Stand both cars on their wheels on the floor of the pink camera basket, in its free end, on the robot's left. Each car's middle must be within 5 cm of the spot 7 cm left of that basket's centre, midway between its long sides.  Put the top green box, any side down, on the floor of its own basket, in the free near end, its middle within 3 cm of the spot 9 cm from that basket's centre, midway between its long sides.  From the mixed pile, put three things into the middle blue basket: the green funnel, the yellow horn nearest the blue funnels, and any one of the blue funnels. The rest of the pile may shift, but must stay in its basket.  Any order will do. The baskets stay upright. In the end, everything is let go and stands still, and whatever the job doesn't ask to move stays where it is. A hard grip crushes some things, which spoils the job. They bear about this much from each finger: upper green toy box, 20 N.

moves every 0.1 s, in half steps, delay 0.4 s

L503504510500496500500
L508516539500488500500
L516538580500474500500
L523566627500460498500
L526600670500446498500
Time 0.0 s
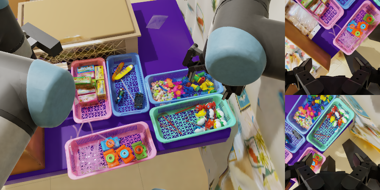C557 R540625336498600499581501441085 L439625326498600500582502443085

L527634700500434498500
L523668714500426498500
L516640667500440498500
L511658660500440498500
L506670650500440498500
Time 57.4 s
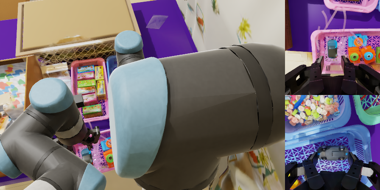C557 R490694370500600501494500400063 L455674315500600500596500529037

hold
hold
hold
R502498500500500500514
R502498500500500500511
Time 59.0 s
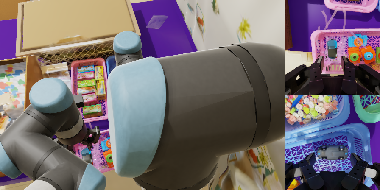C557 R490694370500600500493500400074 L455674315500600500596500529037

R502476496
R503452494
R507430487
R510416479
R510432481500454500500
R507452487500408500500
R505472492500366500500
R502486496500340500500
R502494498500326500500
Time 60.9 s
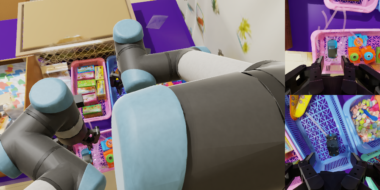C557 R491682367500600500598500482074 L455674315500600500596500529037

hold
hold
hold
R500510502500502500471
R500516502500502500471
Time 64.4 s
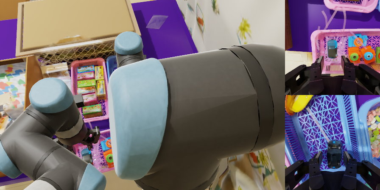C557 R490694370500600501600500494045 L455674315500600500596500529037

hold
hold
hold
hold
hold
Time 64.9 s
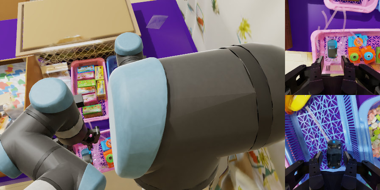C557 R490695369500600500600500494045 L455674315500600500596500529037

R500500502500500500469
R500500502500500500469
R500500500500500500469
hold
R500500500500500500476
R500500500500500500485
R500500500500500500485
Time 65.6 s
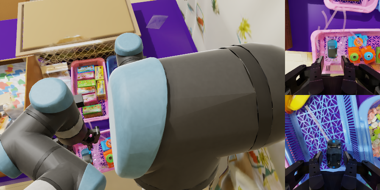C557 R490695369500600500600500494042 L455674315500600500596500529037

R500500500500500500485
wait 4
R500472500
R500444500
R500418502
R500398502
R500416502
R500440502
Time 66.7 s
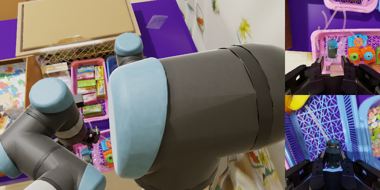C557 R490694369500600500600500494029 L455674315500600500596500529037

R500462502
R500480504
R500488504
R500492504
R500494504
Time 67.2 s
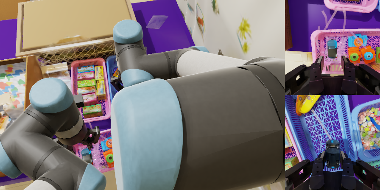C557 R491683369500600500600500494029 L455674315500600500596500529037

R500496502
hold
hold
hold
hold
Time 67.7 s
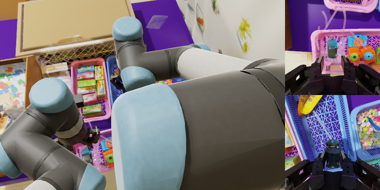C557 R490681369500600500600500494029 L455674315500600500596500529037

R495488491493500513490 L503486508509506495540
R490476485487500527490 L504474515515512490540
R484462478482500540490 L508462521522520484540
R482452476479500550490 L507454525524524480540
R481448474476500556490 L509450527526526479533
R479444472476500558490 L509448527529528477518
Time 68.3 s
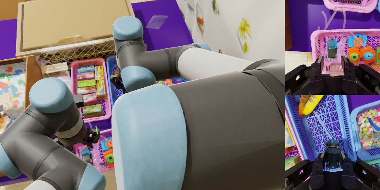C557 R490680369498600499600502494029 L455674315501600501596499528037

R479442472475500560490 L509448527529528477500
R479442472475500560490 L509448527529528477500
R479440474475500560490 L509448527529528477500
R479440474475500560490 L509448527528528479500
R479440474475502560490 L509448527528528479500
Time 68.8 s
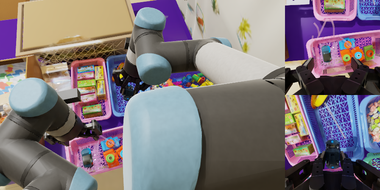C557 R488674365474596488596526493029 L456667319511599513598487515078

R479440474475502560490 L509448527528528479500
R479440474475502560490 L509446527529528477500
R481440474475502560490 L509446527529528477500
R481440474475502560490 L511444527529528477500
R481440474474502560490 L511444529531528477500
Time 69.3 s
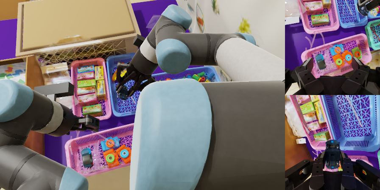C557 R484665360446581476584553488029 L458659324526594524597474498080

R482440476474502560490 L511442529531528477500
R482440476474502560490 L511442529531528477500
R482442476474502560490 L511442529531528477500
R482442476476502558490 L511442529531528477500
R482442476476502558490 L511442529529528477500
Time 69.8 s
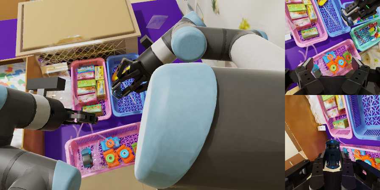C557 R481656356424557467564574479029 L460651328541585533591464479080

R482442476474502558490 L509442531529528477500
R482442476474502560490 L509442531529528477500
R484440478474502560490 L509442531531528477500
R484440478474502560490 L509442529531528477500
R484440478474502560490 L509442529531528477500
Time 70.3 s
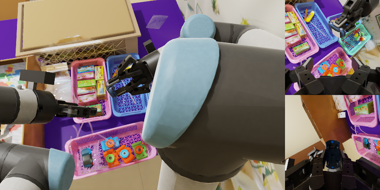C557 R478647351412526461539586469029 L461642332556574538582459461080

R484440478474502560490 L509442529531528477500
R484442478474502560490 L509442529529528477500
R484442478474502560490 L509442529529528477500
R484442478474500558490 L509440529529526477500
R488456485479500544490 L508454523522520482500
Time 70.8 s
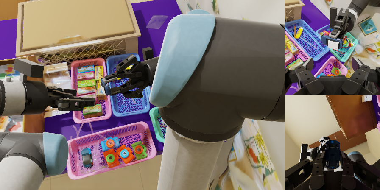C557 R476638347409493460512589457029 L463634336569561539570457443080

R493470491485500531490 L504468517515514488500
R496484496490500517490 L503482510511508493500
R498494498495500510490 L501490506506504497500
L500496504
L500498502
